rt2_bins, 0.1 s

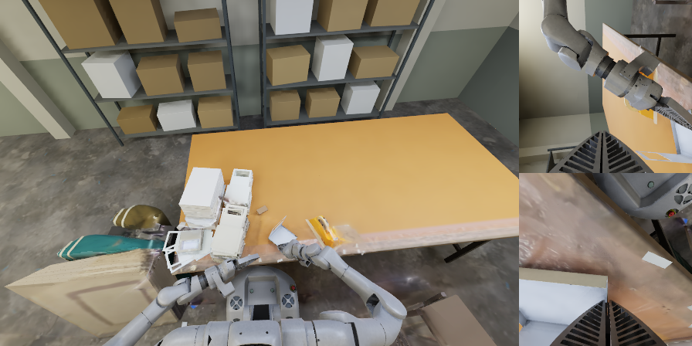R 471 -127 36, 44 44 -78, -72 69 -2, 1. L 334 6 278, 44 -89 -14, -3 14 -99, 0. Camera -42 -29 1333, 64 0 -77, -3 -100 -3

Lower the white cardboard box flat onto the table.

0 128 128 126 128 128 128 255 128 128 128 128 128 128 255
